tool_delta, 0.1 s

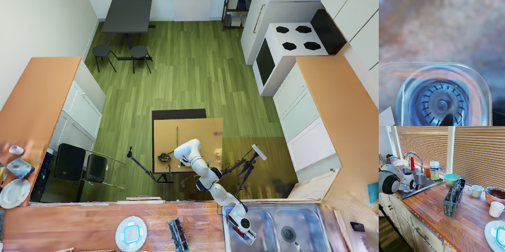R 478 1862 -59, 17 97 -17, -70 24 67, 41. Camera 1701, 0 88 48, 100 0 0

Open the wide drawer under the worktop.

R500502480499500500505
